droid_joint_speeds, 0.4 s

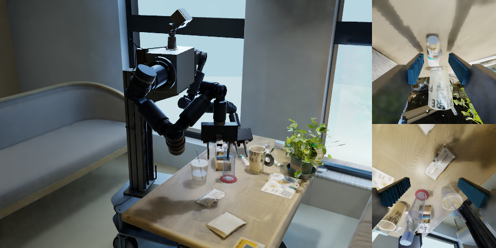R joints 150 -65 40 104 67 -120 -45, 434 -369 210, -1 0 -100, -94 -33 1, 83. L joints -78 -113 116 -102 -3 65 -135, 474 86 22, 38 -60 -70, 85 52 2, 42. Torso joints 557. Base. Camera 773 -1794 899, -31 89 -34, 95 33 0

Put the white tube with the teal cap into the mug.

[0.00, 0.00, 0.00, 0.00, 0.00, 0.00, 0.00, 0.10, 0.00, -0.01, 0.00, 0.00, 0.01, 0.00, 0.00, 0.67, 0.000, 0.000, 0.000, 0.000]
